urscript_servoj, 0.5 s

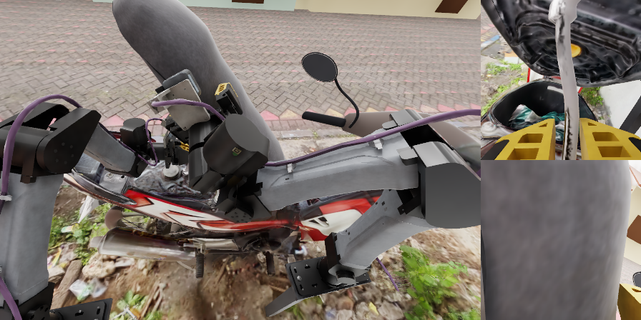R joints 69 91 53 67 68 -59, 278 -17 358, 98 -3 18, -12 -85 52, 77. L joints -19 134 67 60 76 -8, 389 6 105, -9 -100 -3, -96 8 27, 13. Camera -84 4 561, 67 -22 -71, -20 -97 11
servoj([1.1995, 1.5880, 0.9291, 1.1644, 1.1915, -1.0271]) # right
rq_move(45) # right
servoj([-0.3352, 2.3329, 1.1632, 1.0408, 1.3237, -0.1445]) # left
rq_move(220) # left

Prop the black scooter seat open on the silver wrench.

servoj([1.2062, 1.6819, 0.9605, 1.2021, 1.1974, -1.1254]) # right
rq_move(58) # right
servoj([-0.3388, 2.4315, 1.2004, 1.1593, 1.3528, -0.1336]) # left
rq_move(255) # left
